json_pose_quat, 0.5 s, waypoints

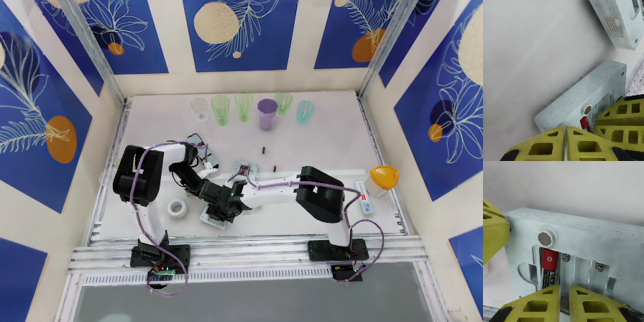R 137 120 34, 11 38 -92, -33 -86 -39, 5. L 194 145 39, -42 -51 -75, -48 -58 66, 0. Camera -203 24 971, 52 -1 -86, -3 -100 -1
{"right": {"position": [0.137, 0.120, 0.034], "rotation": [0.200, -0.964, 0.177, -0.022], "gripper": 0.005}, "left": {"position": [0.194, 0.145, 0.039], "rotation": [0.331, 0.880, -0.319, -0.118], "gripper": 0.000}}

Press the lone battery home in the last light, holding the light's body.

{"right": {"position": [0.140, 0.125, 0.055], "rotation": [0.232, -0.956, 0.177, -0.037]}, "left": {"position": [0.193, 0.149, 0.032], "rotation": [0.318, 0.883, -0.321, -0.123]}}
